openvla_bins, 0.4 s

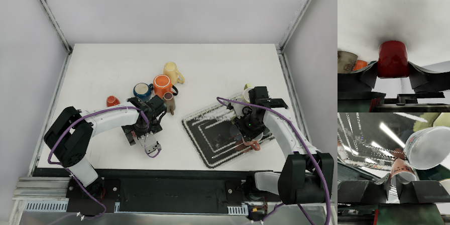R 312 97 932, -10 34 94, 81 -52 27, 19. L -135 46 998, -14 30 94, -86 43 -27, 86. Camera 940, -2 -49 -87

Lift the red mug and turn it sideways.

128 125 116 126 129 127 52 126 123 116 127 126 128 125
